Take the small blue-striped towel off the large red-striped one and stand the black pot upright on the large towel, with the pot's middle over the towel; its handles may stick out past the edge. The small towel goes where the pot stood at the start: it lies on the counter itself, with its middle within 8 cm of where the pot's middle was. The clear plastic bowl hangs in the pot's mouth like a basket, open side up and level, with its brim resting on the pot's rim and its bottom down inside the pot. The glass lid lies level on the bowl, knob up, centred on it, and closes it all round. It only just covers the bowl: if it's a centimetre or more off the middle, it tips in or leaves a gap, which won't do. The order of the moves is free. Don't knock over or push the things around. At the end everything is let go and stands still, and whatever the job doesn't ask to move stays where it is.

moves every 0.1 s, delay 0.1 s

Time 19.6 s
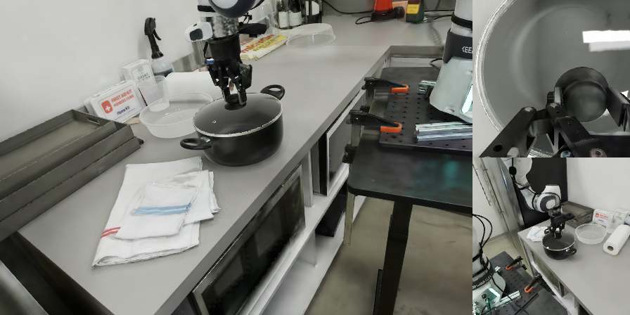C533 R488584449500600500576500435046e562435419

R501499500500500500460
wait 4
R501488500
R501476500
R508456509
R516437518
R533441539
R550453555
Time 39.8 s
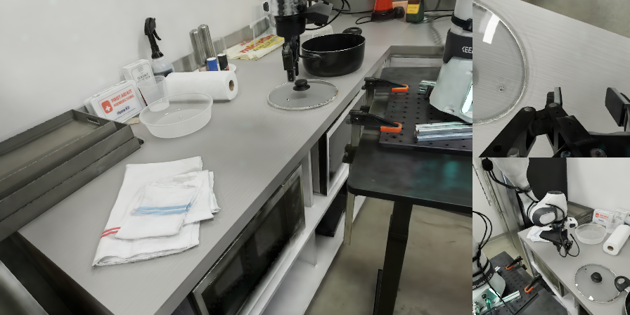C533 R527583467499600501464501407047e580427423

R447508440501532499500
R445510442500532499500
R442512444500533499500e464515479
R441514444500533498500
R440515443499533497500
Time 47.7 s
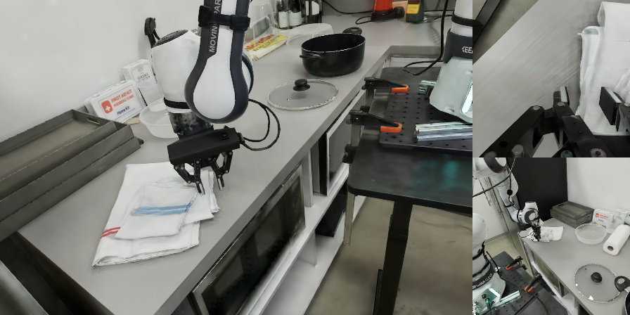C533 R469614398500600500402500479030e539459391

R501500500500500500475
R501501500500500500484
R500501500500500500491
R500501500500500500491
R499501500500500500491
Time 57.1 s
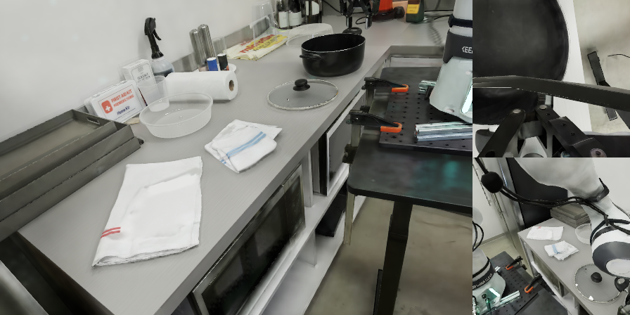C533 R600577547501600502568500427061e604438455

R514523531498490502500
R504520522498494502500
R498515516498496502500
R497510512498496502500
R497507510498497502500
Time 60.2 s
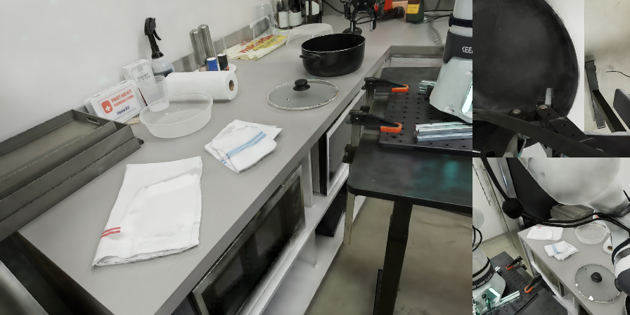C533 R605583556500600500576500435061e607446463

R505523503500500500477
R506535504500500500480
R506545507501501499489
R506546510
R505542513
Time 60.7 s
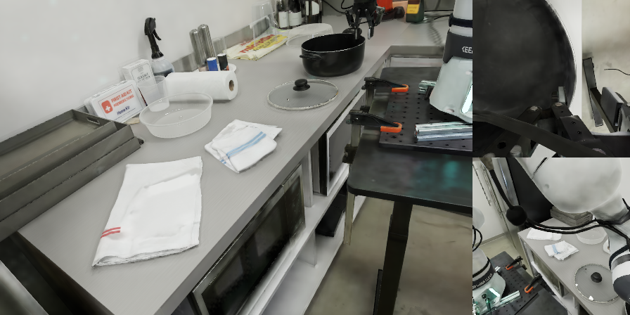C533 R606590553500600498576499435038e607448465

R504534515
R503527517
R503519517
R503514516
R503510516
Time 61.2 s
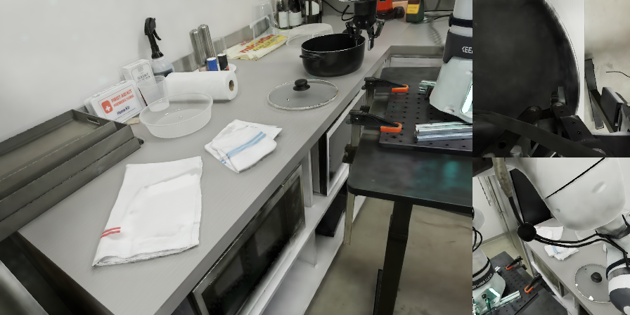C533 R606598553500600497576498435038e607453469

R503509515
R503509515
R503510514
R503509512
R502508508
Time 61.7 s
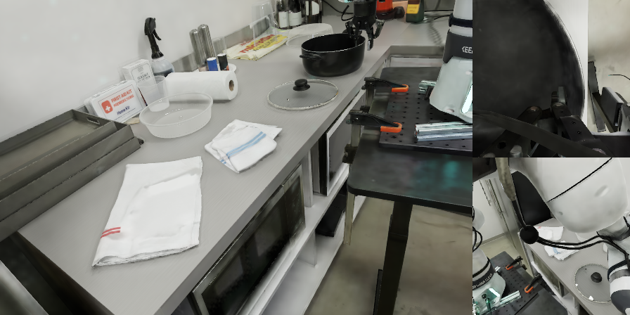C533 R606599554500600499576499435038e607454470

R502505505
R501501502
hold
R500497499
R500497498
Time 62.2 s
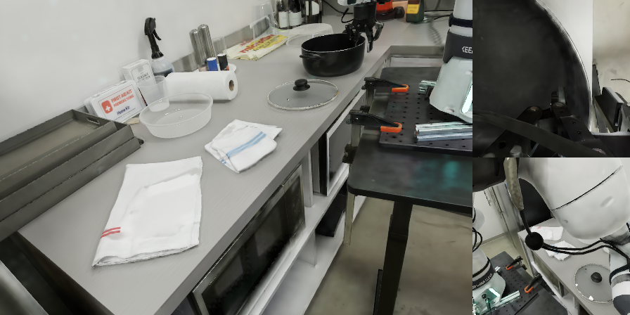C533 R607601557500600500576500435038e607457472

R500498498
R500498498
R500498498
R500498498
R500498497
R500498498
R500498498
R500498497
R500498497
R500498497
R500499497
R500499497
R500499497
R500500498
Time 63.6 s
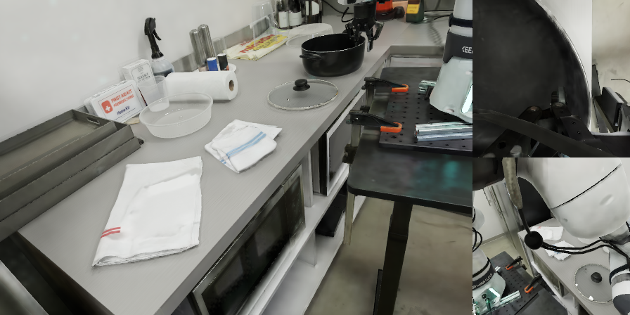C533 R607601557500600500575500434038e607456471

hold
hold
R499500500500500501462
R499500500500500501462
R500500500500500500464
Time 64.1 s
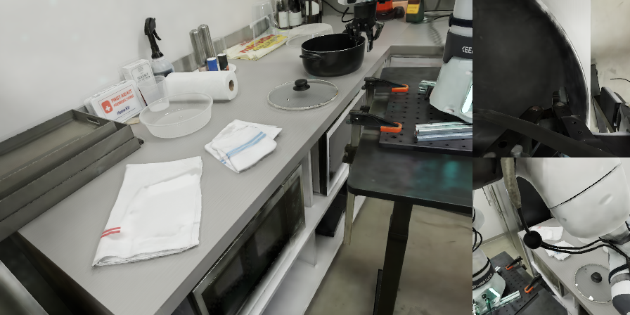C533 R607601556500600500575500434031e607456471

R500500500500499500474
R500500500500499500483
R500500500500499500492
hold
hold
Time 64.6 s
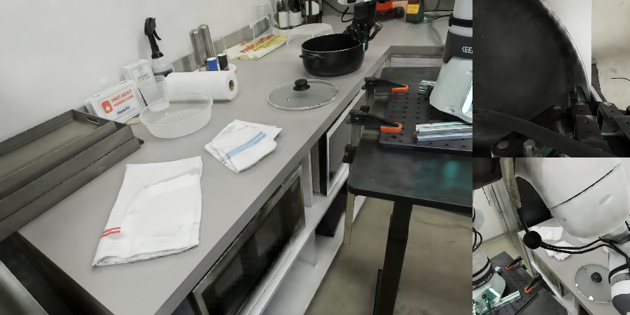C533 R606601556500600500575500434004e608456471

hold
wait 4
R501490501
R501480501501500501496
R501461501
R500443500502501503497
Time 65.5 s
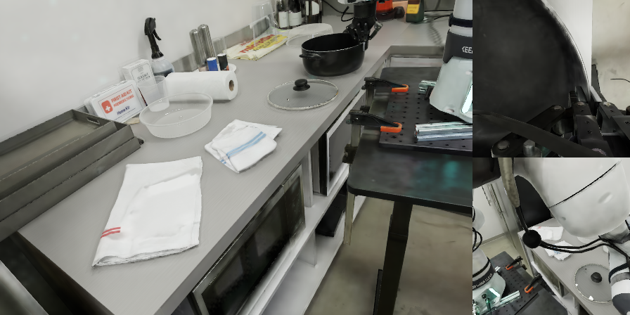C533 R607599557500600500576500435004e608454470

R488431486502501504497
R474422474503501504497
R455435454503501504497
R442451438502502503497
R434468428502504503497
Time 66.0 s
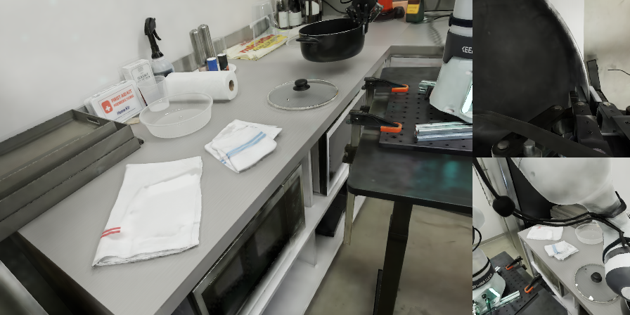C533 R602582550498600501577502436004e608442460

R433479426503505502497
R434483429505506502497
R437483433505506502497
R439481436506507502497
R439479439506507502497
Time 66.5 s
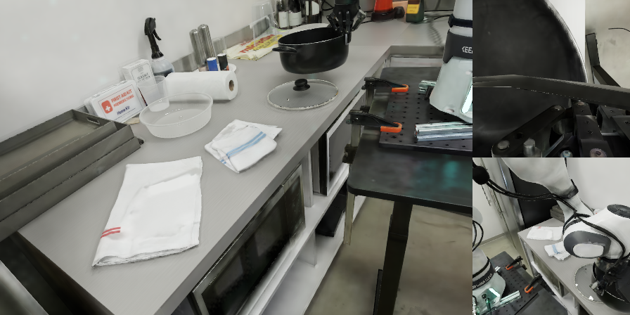C533 R578581520498600498576500435004e601431445

R439479441506507502497
R438479442507506502497
R438479443507506502497
R437480443507506502497
R437480444507506503497
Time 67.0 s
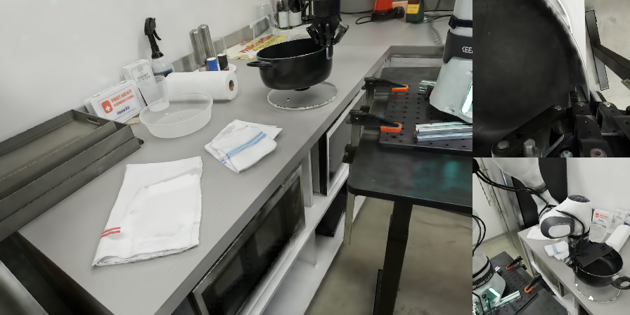C533 R557580492499600497573499432004e595426433

R436481445507505503497
R434481445507505503497
R433481446507505504497
R431482445506506505497
R430482445506506505497
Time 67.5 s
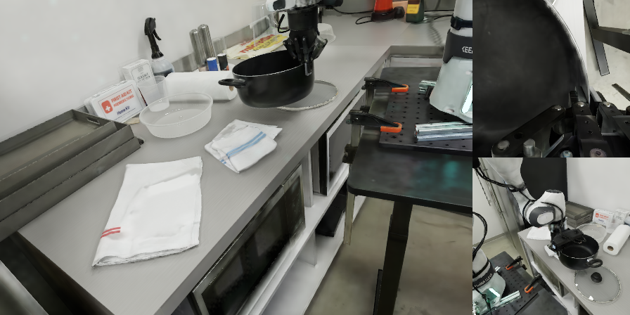C533 R536580465501600499571498430004e590424424

R428483445506506505497
R427483444505506505497
R423484444504506506497
R420486443503505506497
R418488441502505505497
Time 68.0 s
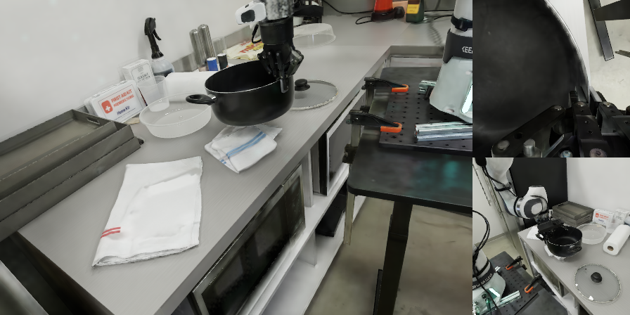C533 R517578440500600502569501427004e584424418

R418490439502505504497
R417491438501506503497
R417492437501506502497
R417492436501506502497
R416493435501506502497
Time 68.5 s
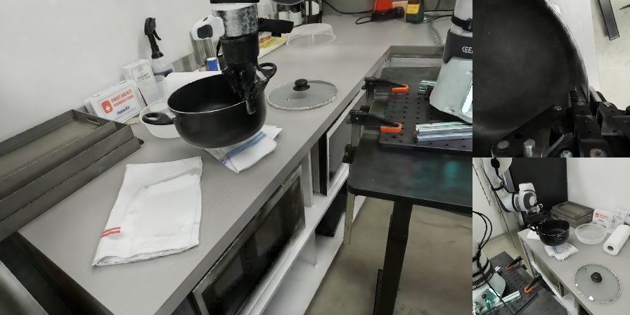C533 R495577414499600503566503425004e574427415

R416493434501506502497e453527494
R416494433501506502497e452531491
R417496433500506502497
R418499433500505502497
R426509440501505502497
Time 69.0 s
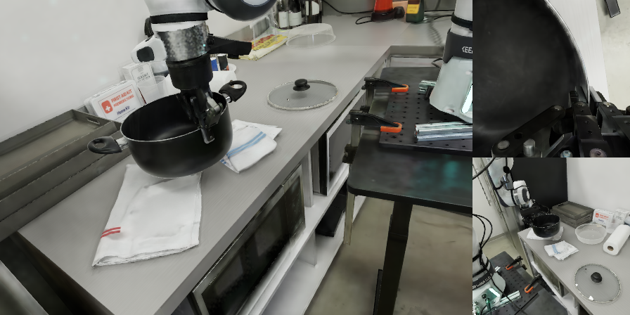C533 R473577389498600503564504423004e559436411

R433518447501505501497
R447529464501504501497
R458535479502504501497
R468534492502504502497
R474530498502504502497
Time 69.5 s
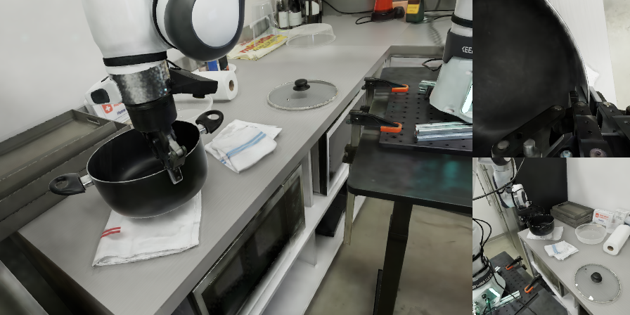C533 R459586372499600502563502422004e545448407

R476522498502503503497
R477516497502503504497
R477511495502502505497
R478508494501502505497
R480508494501502504497
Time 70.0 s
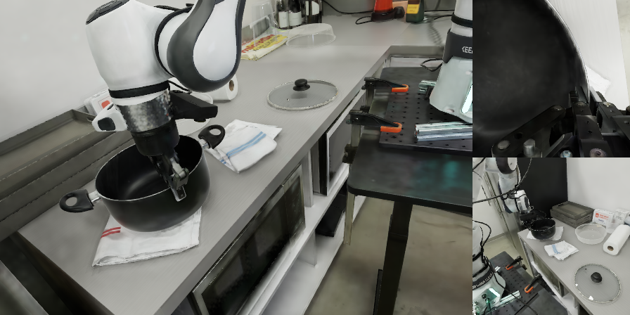C533 R457596373501600503562502422004e540456406

R482509495501502504497
R483508495501502504497
R484507495501502503497
R485506495501502503497
R485505496501502503497
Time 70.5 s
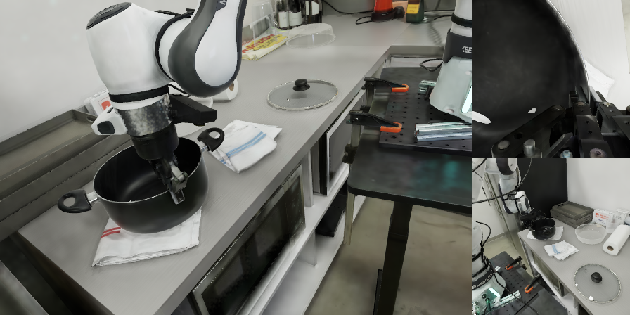C533 R456597373499600504562503422004e539457406

R485505496501502503497
R485505496500502503497
R487504496500502502497
R490504497
R493503498
R496501498
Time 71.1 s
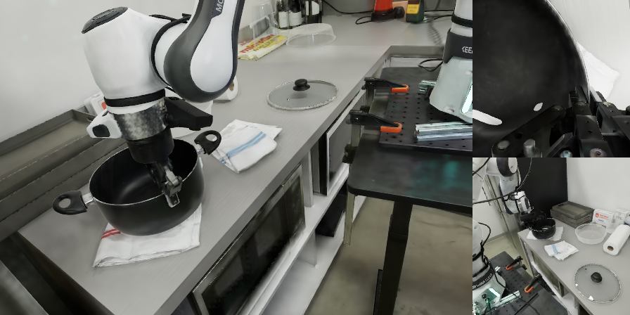C533 R453598372498600504561505421004e538458404

hold
hold
hold
hold
R501500500500500500540
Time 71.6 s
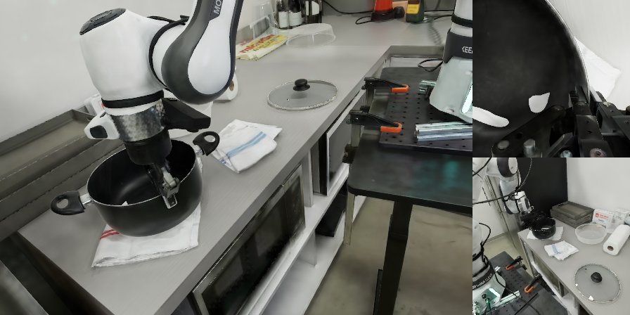C533 R452599372497600504560505420004e538459404

R501500500500500500540
R502500500500500500540
R505500501500500499532
R505489501500500499523
R505478501500500499515
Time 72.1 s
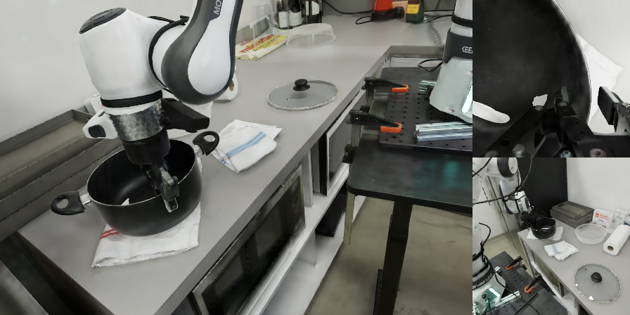C533 R451598372496600504561505421036e538459404

R505454502500500499506
R507432504
R512427527501500498500
R519431550502498497500
R525455574502496497500
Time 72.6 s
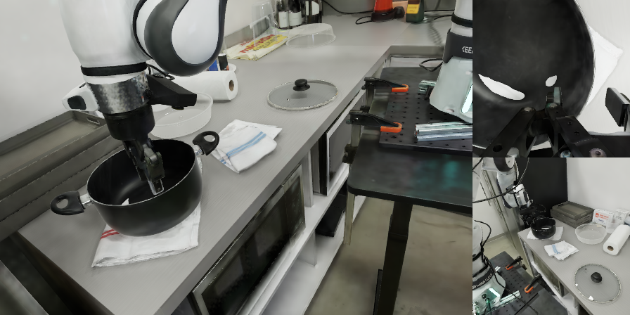C533 R447583374492600505560509420047e542453406

R528477586502495497500
R530493590502494497500
R527501587502494498500
R522502585502493500500
R519501584502492501500
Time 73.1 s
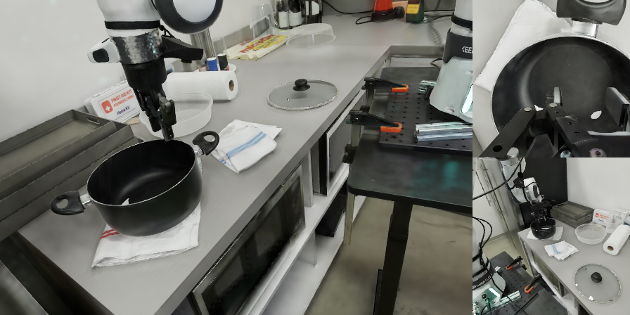C533 R450577407492599509563512423047e550445417

R518500584503492502500
R517499585503492502500
R516500585503492502500
R515501584503492502500
R513503583503491503500
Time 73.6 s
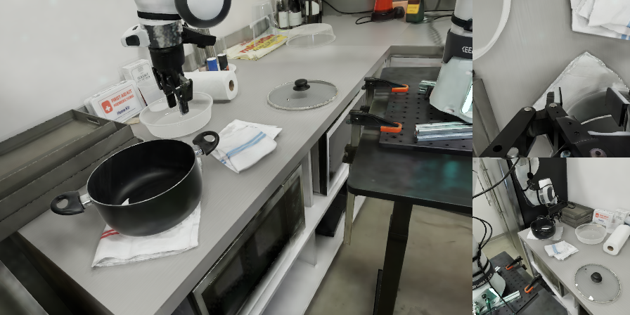C533 R452578441488598513567517428047e554445428

R510505582502491503500
R507515580502492502500
R504523578502492502500
R500534560501494502500
R498542542500495501500
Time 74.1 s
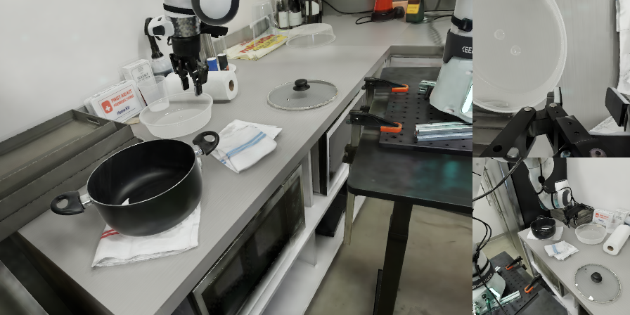C533 R457581473484597516572523434047e556449439

R496540522499497501500
R494534509
R494520503
R495509503
R497501503
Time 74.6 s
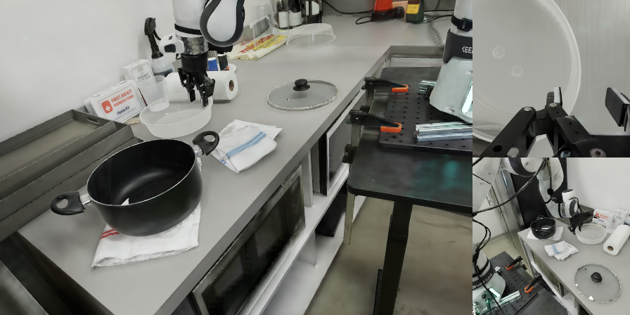C533 R456594481483597515572523435047e553459445

R498498503
R499498502
hold
hold
hold
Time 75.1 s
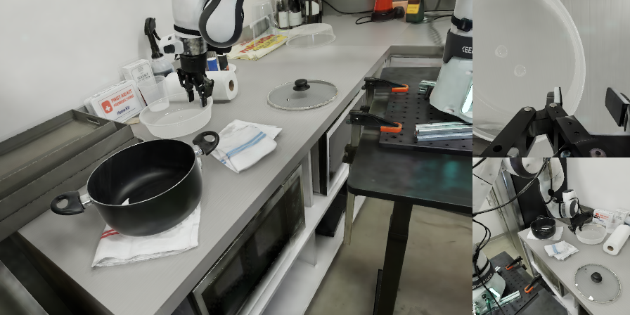C533 R455594481482597515573524436047e552459446

hold
hold
hold
R501506506
R500512512
R500522511
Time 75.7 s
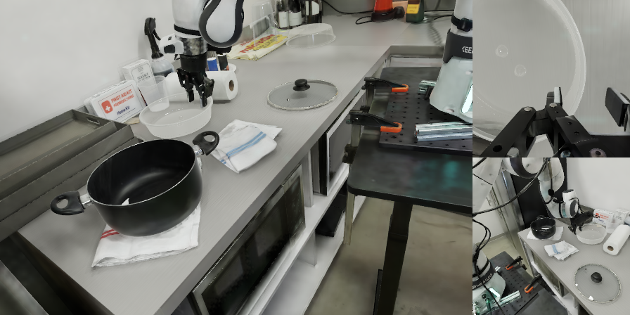C533 R455594482482597515574524437047e552460446

R499530508
R498531504
R496528501
R495522501
R494516501
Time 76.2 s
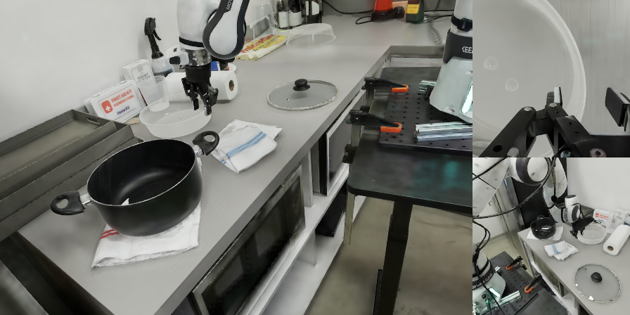C533 R457604484483598514573522436047e550466448

R494509501
R495505501
R496502501
R497501501
R497501501
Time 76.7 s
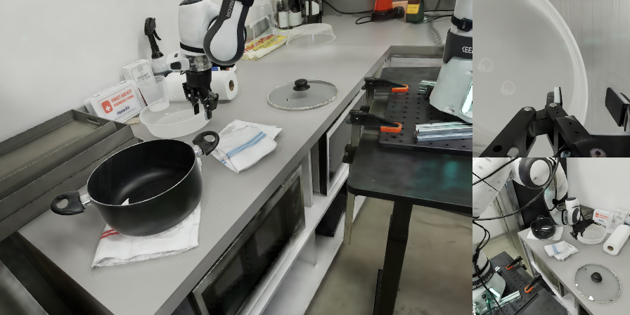C533 R456607484483598514573522436047e549469449

R497501500
R498501500
hold
hold
hold
hold
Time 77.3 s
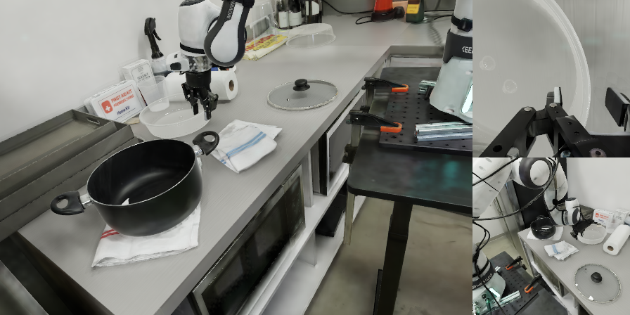C533 R456607484482597515574523437047e548469448

hold
R500500500500501500460
R500500499500501500460
R500500499500500500460
R500500500500500500466
R500500500500500500475
